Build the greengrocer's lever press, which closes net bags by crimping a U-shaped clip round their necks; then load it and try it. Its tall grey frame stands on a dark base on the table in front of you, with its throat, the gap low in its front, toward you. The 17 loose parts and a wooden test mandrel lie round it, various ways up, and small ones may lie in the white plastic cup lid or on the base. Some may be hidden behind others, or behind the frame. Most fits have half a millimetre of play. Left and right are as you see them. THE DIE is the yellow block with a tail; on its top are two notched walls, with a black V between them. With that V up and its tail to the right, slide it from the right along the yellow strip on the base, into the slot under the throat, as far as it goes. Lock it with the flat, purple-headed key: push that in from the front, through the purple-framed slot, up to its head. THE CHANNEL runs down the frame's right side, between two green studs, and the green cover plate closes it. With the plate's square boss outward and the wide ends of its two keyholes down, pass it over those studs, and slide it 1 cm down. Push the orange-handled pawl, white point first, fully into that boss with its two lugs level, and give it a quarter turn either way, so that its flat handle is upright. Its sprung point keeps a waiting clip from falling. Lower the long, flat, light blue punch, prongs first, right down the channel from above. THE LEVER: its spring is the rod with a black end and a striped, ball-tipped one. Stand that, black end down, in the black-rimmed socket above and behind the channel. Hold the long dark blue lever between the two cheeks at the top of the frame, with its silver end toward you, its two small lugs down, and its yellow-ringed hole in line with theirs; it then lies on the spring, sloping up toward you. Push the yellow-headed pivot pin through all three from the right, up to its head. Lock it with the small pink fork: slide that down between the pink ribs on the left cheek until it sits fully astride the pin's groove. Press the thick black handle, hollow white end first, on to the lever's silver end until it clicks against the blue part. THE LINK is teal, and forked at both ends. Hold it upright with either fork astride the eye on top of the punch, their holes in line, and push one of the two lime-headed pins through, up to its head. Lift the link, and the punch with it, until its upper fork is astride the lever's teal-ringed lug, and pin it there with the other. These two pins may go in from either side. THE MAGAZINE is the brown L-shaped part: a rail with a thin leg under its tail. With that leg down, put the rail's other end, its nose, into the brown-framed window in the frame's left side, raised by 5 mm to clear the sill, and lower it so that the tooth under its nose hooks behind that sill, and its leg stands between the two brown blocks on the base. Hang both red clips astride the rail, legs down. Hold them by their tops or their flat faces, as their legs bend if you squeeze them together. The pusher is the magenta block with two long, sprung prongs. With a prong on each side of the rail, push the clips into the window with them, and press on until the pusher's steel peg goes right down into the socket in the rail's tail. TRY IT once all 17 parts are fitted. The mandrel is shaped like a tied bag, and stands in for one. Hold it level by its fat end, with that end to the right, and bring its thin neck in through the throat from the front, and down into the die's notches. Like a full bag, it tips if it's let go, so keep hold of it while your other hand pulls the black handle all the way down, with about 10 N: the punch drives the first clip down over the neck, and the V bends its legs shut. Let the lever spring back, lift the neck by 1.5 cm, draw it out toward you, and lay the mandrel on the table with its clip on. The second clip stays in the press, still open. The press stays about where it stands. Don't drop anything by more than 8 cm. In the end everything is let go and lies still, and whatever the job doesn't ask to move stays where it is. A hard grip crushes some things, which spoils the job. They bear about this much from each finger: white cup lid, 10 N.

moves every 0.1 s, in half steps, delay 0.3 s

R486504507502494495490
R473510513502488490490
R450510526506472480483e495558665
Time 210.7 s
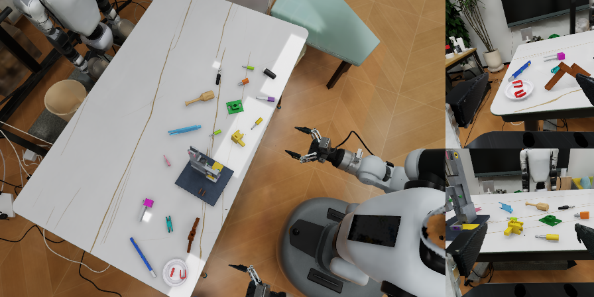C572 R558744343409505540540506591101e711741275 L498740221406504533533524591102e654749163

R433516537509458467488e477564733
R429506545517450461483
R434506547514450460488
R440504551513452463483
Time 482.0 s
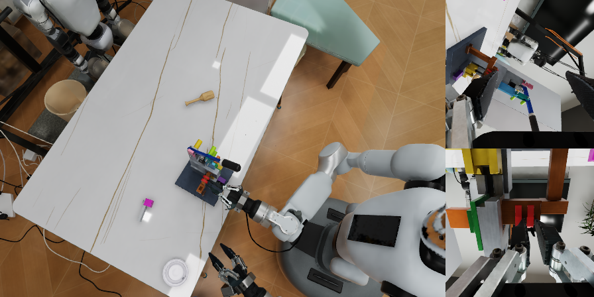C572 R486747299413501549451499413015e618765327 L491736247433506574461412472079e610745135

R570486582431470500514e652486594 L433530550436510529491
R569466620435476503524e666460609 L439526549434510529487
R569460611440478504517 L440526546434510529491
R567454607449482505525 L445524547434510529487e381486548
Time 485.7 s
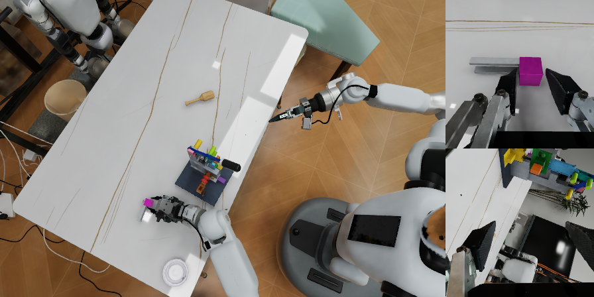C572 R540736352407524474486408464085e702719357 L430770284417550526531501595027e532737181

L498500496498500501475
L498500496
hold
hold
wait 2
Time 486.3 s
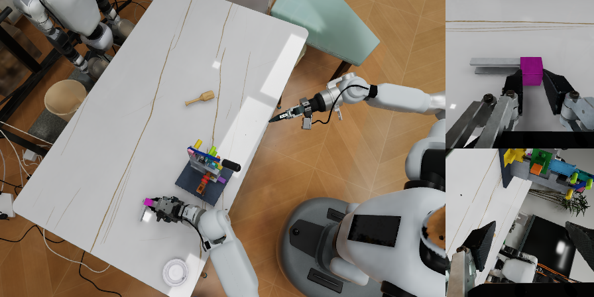C572 R540736352407524474486408464085e702719357 L430770284417550526531501595027e532737181

L500480500
L500462500
L479416501505510511490
L457384503506520522490
L450364497503526530490
L460358508502534532490
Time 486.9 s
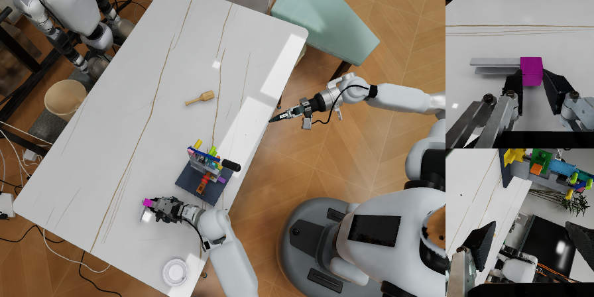C572 R540736352407524474486408464085e702719357 L429763285417548529534501594027e531734179

L478356515499538536490
L491354513498540537490
L520358519492546539490
L541360520487550542490e505454455
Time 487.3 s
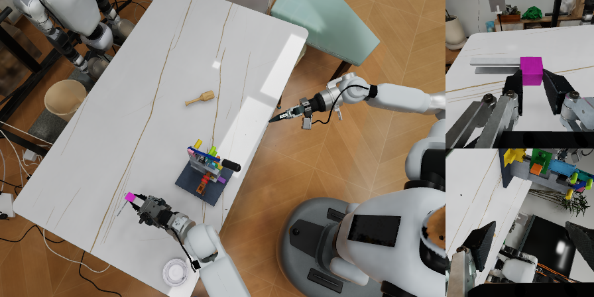C572 R540736352407524474486408464085e702719357 L420734285418528549554511584027e529723169

L570386522476556543490e510456455
L590406521472558544490
L601446511464556541490
L611480509457554540490
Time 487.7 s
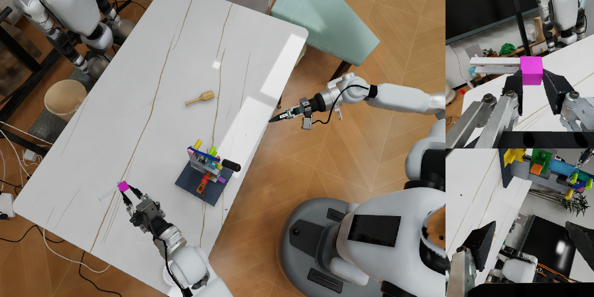C572 R540736352407524474486408464085e702719357 L431705290440513579575543551027e529710158

L610516498454552538490
L606536489451550537490
L594562475446546535490
L586570467443544534490e501484497
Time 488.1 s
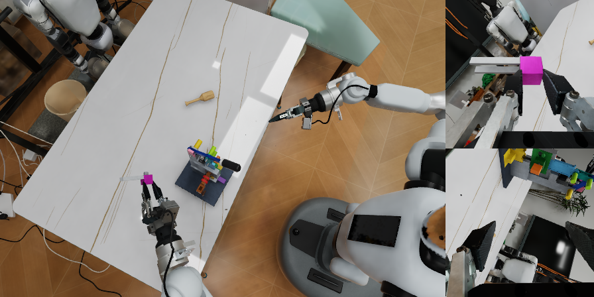C572 R540736352407524474486408464085e702719357 L454704291469527591568573502027e531701152

L567580455441540535490e497490504
L554580452441538535490
L539578448440538536490
L530574448440538538490
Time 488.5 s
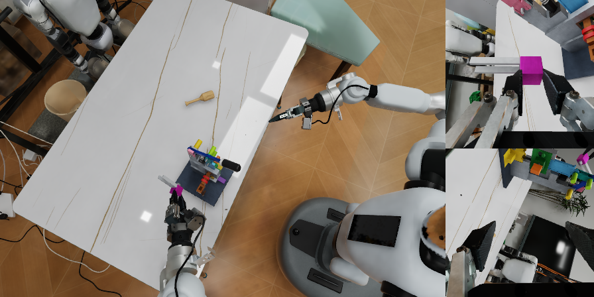C572 R540736352407524474486408464085e702719357 L469721281484560579541576450027e531696151

L512564450441536539490
L504554454441538539490
L495536471445538542490
L486526485446538544490
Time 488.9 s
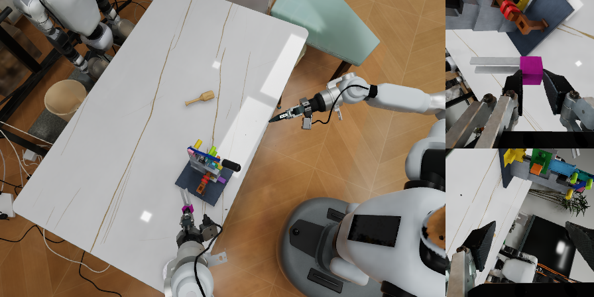C572 R540736352407524474486408464085e702719357 L472736268481585550504551414027e528692155

L493514517450542544490
L497506539455544544490
L513504565468540535490e474460566
L525504575479534526490e479456563
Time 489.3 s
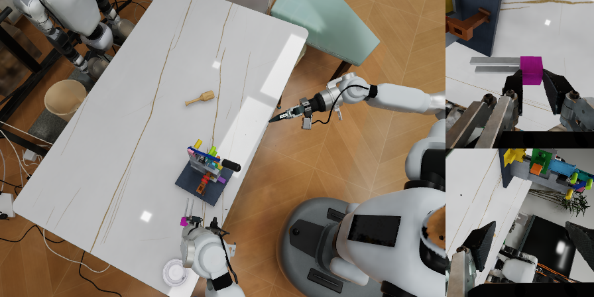C572 R540736352407524474486408464085e702719357 L469741265465590525473516405027e524688163

L522500556488520512490
L521500539495506504490
L509500518e497476517
L503500507e500478504
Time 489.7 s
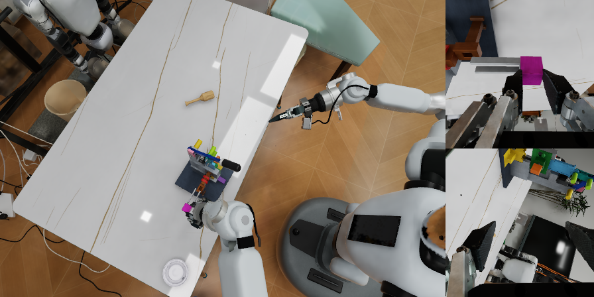C572 R540736352407524474486408464085e702719357 L473742279453586519451492413027e519682175

hold
hold
hold
L504502505499500498490
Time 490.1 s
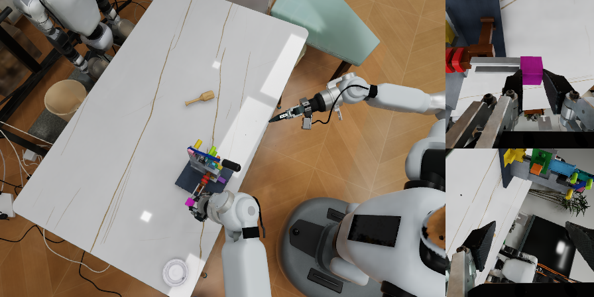C572 R540736352407524474486408464085e702719357 L473742280452586519451492413027e519680178

L505504506
L504502509e503464510
L506500508e504454509
L505496506
L507500505
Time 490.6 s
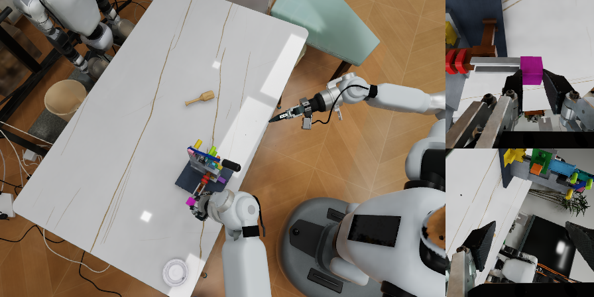C572 R540736352407524474486408464085e702719357 L474742281453586519451492413027e519677178

L503502507e504472509
L501500511e504464513
L495496509
L497498508
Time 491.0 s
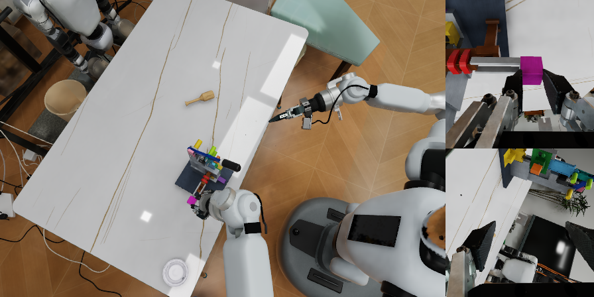C572 R540736352407524474486408464085e702719357 L475742282453586519451492413027e519672180

L503500507
L509500509e504476509
L510500511e504470513
L509498514
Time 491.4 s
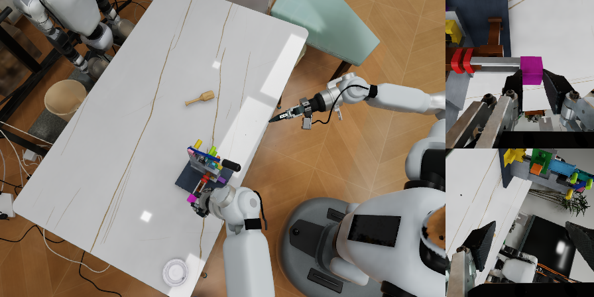C572 R540736352407524474486408464085e702719357 L475742284453586519451492413027e520668182

L507500510
L507500510
L508500512
L506500513e504480513
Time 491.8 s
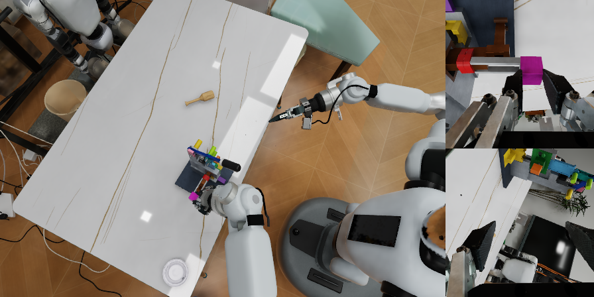C572 R540736352407524474486408464085e702719357 L476742285453586519451492413027e520665184

L505498511e504478513
L503496512
L505500511
L505500511
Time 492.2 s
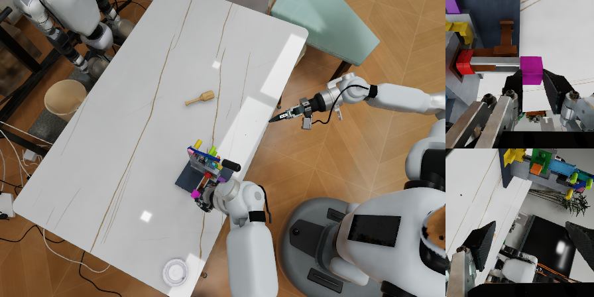C572 R540736352407524474486408464085e702719357 L478742288453586519451492413027e520663186

L505500511
L505500511
L505500511e504484513
L507500514e503484516
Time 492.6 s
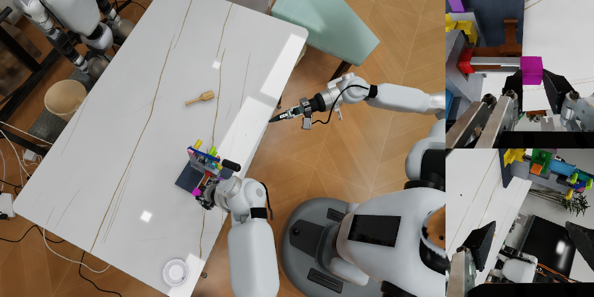C572 R540736352407524474486408464085e702719357 L479742289452586519451492413027e520662188

L505498511
L504500509
L505500511
L505500511
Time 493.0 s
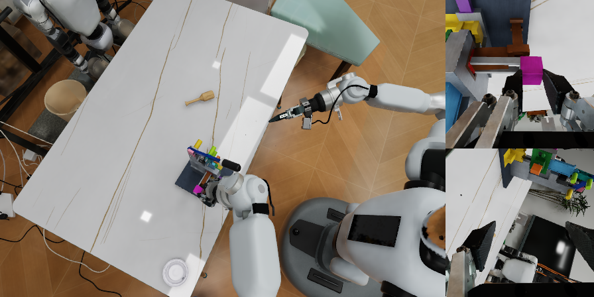C572 R540736352407524474486408464085e702719357 L480742291453586519451492413027e520660190

L506500513
L510498515
L509498514
L504498509e503488507
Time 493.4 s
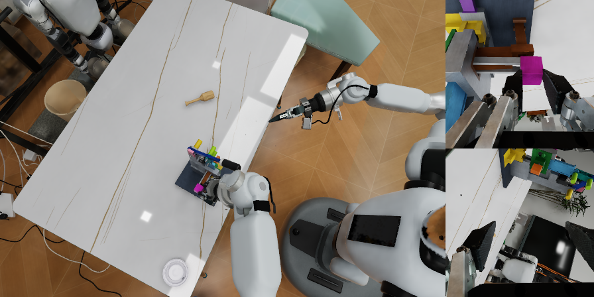C572 R540736352407524474486408464085e702719357 L480742293452586518451491413027e520660192

L503500507e503488505
L503498505
L503500505
L503500505
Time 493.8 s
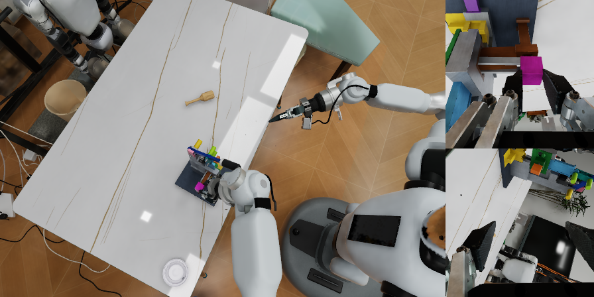C572 R540736352407524474486408464085e702719357 L481742294452586518451491413027e521659193

L503500505
L502498504
L502498504
L503502501501500497490
L500506500503500496490
